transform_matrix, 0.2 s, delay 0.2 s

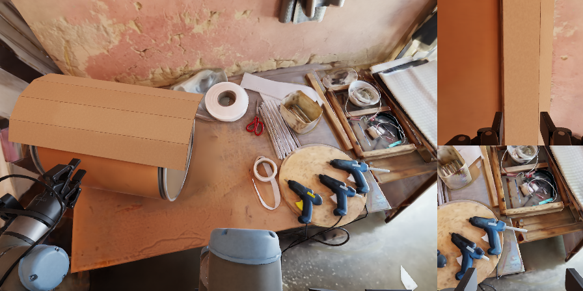R 373 -367 431, 48 -1 -88, 2 -100 2, 87. L 392 688 404, 93 -16 -34, 33 -5 94, 42. Camera 133 298 1058, 45 0 -89, 0 -100 0
right matrix: 0.879 0.016 0.476 0.373 0.023 -1.000 -0.008 -0.367 0.476 0.018 -0.879 0.431; gripper: 0.087
left matrix: 0.169 0.331 0.928 0.392 0.986 -0.053 -0.161 0.688 -0.004 0.942 -0.335 0.404; gripper: 0.042

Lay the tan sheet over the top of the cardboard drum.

right gripper: 0.088
left matrix: 0.169 0.331 0.928 0.351 0.986 -0.063 -0.157 0.695 0.007 0.942 -0.337 0.431; gripper: 0.053
